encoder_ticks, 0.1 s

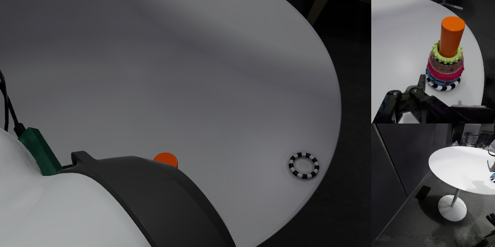R joints 13 4 4 -147 -69 119 -31, 437 -48 160, 21 -79 -57, -97 -25 -1, 88. Camera 11 -14 950, 55 -19 -81, -33 -94 0
2201,2094,2096,377,1259,3404,1690,88

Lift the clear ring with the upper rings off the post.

2181,2179,2072,406,1204,3435,1740,88
